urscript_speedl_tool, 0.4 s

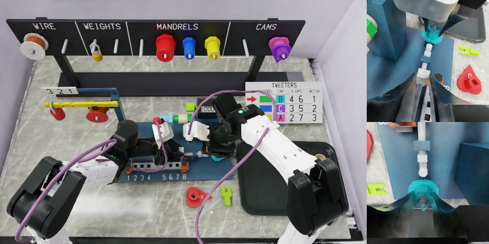R 130 869 345, -38 93 -1, -3 -1 100, 30. L 12 856 342, 96 22 19, 23 -15 -96, 22. Camera 951, 2 89 46, 100 -3 0

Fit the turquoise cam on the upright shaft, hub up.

speedl(in_tool([0.003, -0.001, -0.004, 0.00, 0.02, 0.00]), a=5) # right
rq_move(57) # right
speedl(in_tool([0.000, 0.000, 0.000, 0.01, 0.00, 0.00]), a=5) # left
rq_move(255) # left
